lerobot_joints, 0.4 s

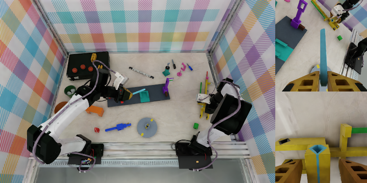R joints -30 94 58 -55 -8 -104, 244 -422 46, 4 12 -99, 96 -28 1, 45. L joints -30 70 59 -30 42 -4, 234 44 242, 14 -85 -50, -76 -42 50, 8. Camera -163 1 960, 50 1 -87, -1 -100 -1
{"right_j1.pos": -30.2, "right_j2.pos": 94.3, "right_j3.pos": 58.2, "right_j4.pos": -55.3, "right_j5.pos": -7.6, "right_j6.pos": -104.4, "right_grip.pos": 49, "left_j1.pos": -29.8, "left_j2.pos": 70.2, "left_j3.pos": 58.7, "left_j4.pos": -30.5, "left_j5.pos": 42.0, "left_j6.pos": -3.6, "left_grip.pos": 8}

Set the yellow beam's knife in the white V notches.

{"right_j1.pos": -30.2, "right_j2.pos": 94.2, "right_j3.pos": 58.1, "right_j4.pos": -55.4, "right_j5.pos": -7.6, "right_j6.pos": -105.0, "right_grip.pos": 1, "left_j1.pos": -29.8, "left_j2.pos": 70.2, "left_j3.pos": 58.7, "left_j4.pos": -30.5, "left_j5.pos": 42.0, "left_j6.pos": -3.6, "left_grip.pos": 0}
